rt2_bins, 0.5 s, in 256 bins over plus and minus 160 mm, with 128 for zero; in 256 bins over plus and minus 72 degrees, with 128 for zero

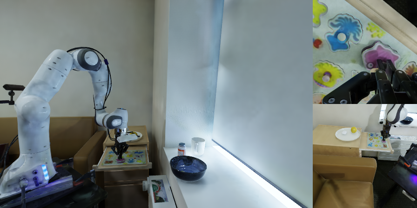R 454 -26 -5, -7 2 -100, -97 23 7, 11. Camera -204 -851 506, 79 60 -13, 61 -79 0

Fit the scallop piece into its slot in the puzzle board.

0 128 128 128 128 128 128 255
